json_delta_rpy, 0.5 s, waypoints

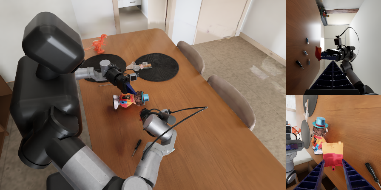R 355 -33 147, 10 75 -66, 16 -66 -73, 45. L 357 100 215, 42 -91 0, 0 0 100, 0. Camera 147 -581 931, 24 65 -72, 93 -36 -1

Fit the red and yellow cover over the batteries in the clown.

{"right": {"position": {"x": 16.3, "y": 5.5, "z": 31.5}, "rotation": {"roll": 19.8, "pitch": 4.4, "yaw": -3.4}, "grip": 0.34}, "left": {"position": {"x": 8.5, "y": -19.7, "z": 1.1}, "rotation": {"roll": 0.0, "pitch": -0.1, "yaw": 0.0}}}
